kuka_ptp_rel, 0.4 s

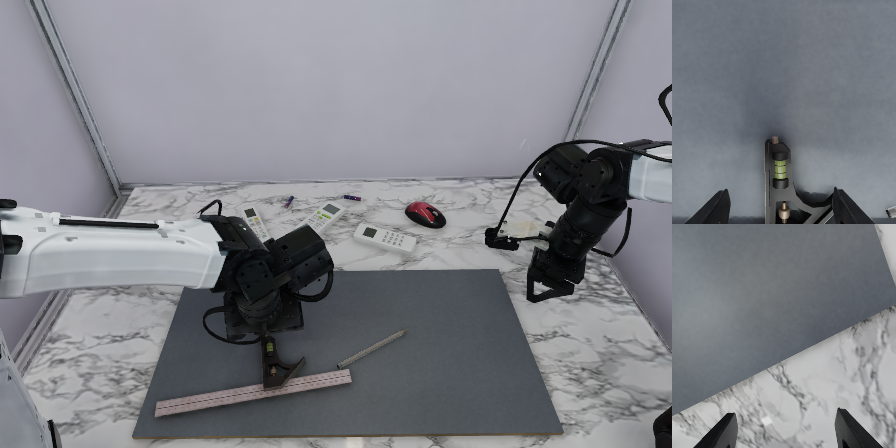R joints 16 87 66 -62 -7 -44, 269 -302 123, 8 15 -99, 87 -50 -1, 59. L joints -58 100 69 -51 -22 -65, 235 140 94, 40 7 -91, 15 -99 -1, 60. Camera -186 36 656, 76 -2 -65, -3 -100 -1

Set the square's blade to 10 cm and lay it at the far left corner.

R: GRIP(58.2)
L: PTP_REL {A1 -0.44, A2 0.02, A3 -1.05, A4 1.00, A5 0.17, A6 -0.13}
L: GRIP(60.0)
